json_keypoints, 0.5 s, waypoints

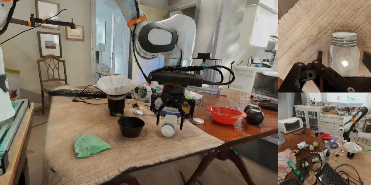R 529 -260 23, -9 -9 -99, -71 71 0, 73. Camera 199 -655 243, 46 86 -22, 89 -45 6
{"arm": {"points": [540.0, -248.7, 141.9, 562.0, -293.1, 23.1, 496.2, -226.9, 22.8]}}

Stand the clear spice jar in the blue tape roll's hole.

{"arm": {"points": [520.1, -268.3, 147.6, 560.4, -293.8, 27.9, 493.8, -228.0, 28.1]}}
